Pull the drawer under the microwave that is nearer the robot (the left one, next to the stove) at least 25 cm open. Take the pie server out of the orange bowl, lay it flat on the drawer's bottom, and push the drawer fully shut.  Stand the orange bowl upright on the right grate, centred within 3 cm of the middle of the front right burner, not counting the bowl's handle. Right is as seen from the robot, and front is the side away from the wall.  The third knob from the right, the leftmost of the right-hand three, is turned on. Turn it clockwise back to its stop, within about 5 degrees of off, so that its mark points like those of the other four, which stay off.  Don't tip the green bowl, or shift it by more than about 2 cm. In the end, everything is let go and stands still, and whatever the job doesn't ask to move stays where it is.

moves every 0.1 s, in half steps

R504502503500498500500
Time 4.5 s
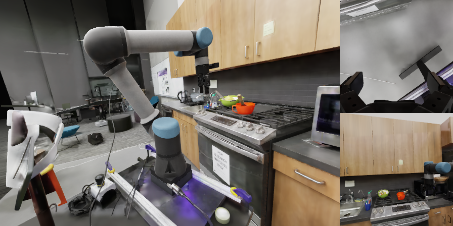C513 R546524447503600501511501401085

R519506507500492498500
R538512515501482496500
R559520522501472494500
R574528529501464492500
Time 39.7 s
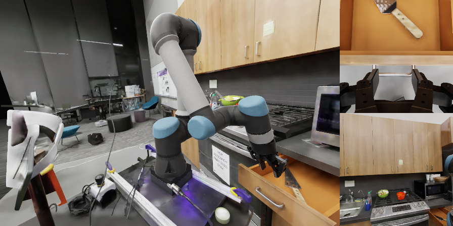C513 R586595361533593512535500406045

hold
R500508498
R497536493499500506500
R490572488496500512500
R482604487495500515500
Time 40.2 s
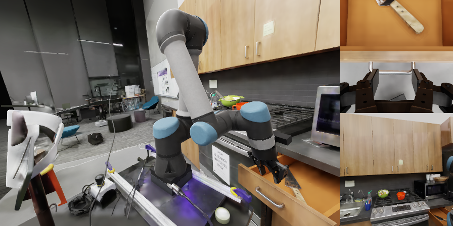C513 R585603359530595511535500406045

R473620489493500517500
R464626496495500517500
R459616503495500517500
R463594506495500515500
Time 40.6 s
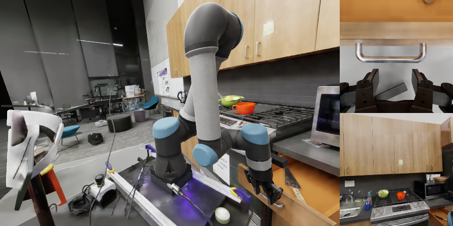C513 R579624358520598507534500406045

R474562508496500512500
R487530506
R495508503
hold
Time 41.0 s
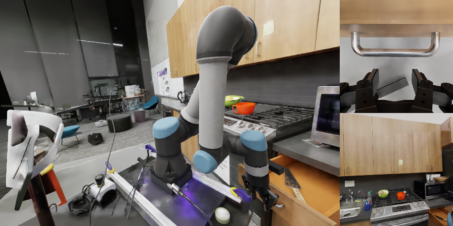C513 R576629359516599506534500406045

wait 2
R512502504
R523504510
R521504510
R515502509
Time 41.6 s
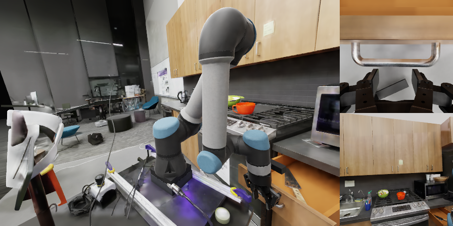C513 R579629360516599506534500406045

R513502506
R519502507
R521500508
R525500508500500498500
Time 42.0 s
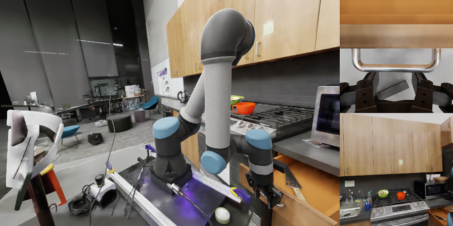C513 R582629361516599506534500406045

R531500511
R535500512501500494500
R535500512
R533502512503500494500
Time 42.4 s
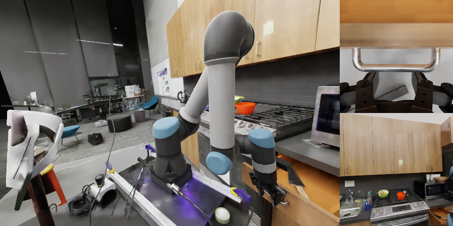C513 R588629363518598506534500406045

R535502512
R531502511
R531500511501498496500
R531500511
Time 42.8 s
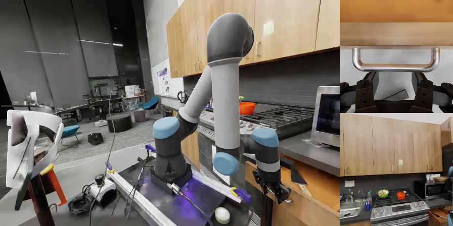C513 R593629365520598507535500406045

R533500512503500494500
R535500512
R535502512503500494500
R536502514
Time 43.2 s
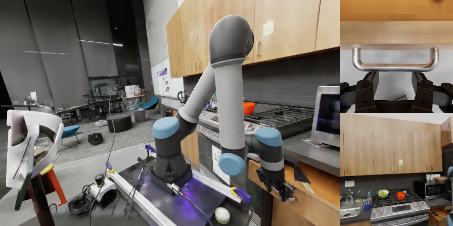C513 R599629367523597508534500406045

R529502511
R529500511501500496500
R529502511
R534502514503500494500
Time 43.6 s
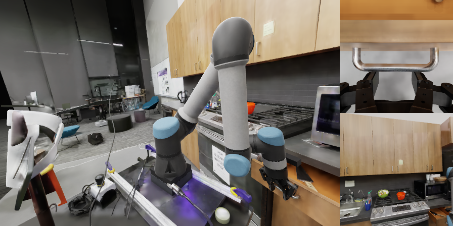C513 R604629369525596509534500406045

R534502514
R534500514503500494500
R534500514
R531500511
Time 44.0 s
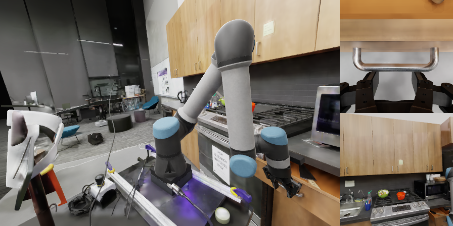C513 R609629371527596510534500406045

R531502511501500496500
R531502511
R534502514503500494500
R534500514
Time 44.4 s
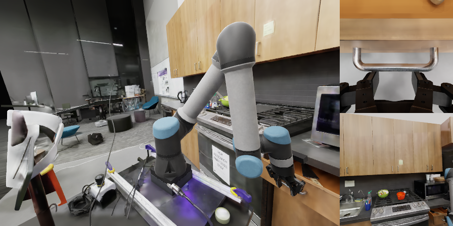C513 R614629373529595511534500406045

R535502512503498494500
R535500512
R529502511501500496500
R528500513501500496500
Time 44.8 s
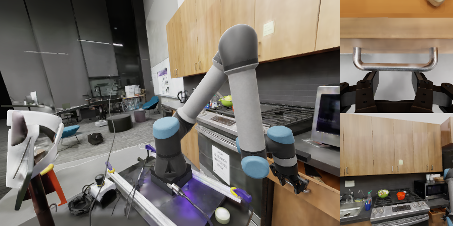C513 R620629375532594512534500406045

R530502513
R534500514503500494500
R536500514
R534502514503500494500
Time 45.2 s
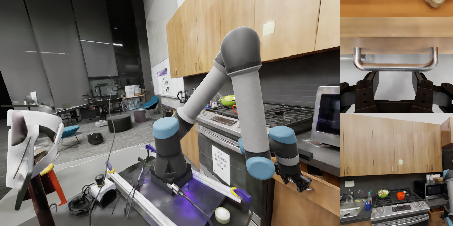C513 R625629377534593513534500406045

R536502514
R529502511
R529500511501500496500
R531500511
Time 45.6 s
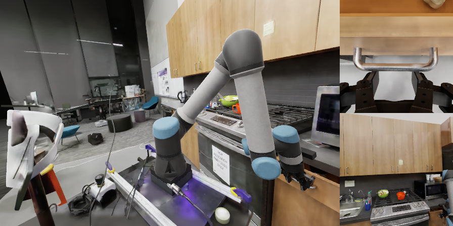C513 R630629379536592513534500406045

R534500514503500494500
R534500514
R532502514503500494500
R533502512
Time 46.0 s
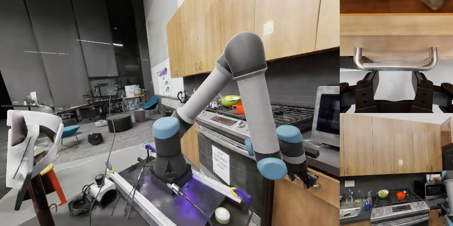C513 R636629381538591514534500406045

R529502511501498496500
R519500507
R517500507
R519502509
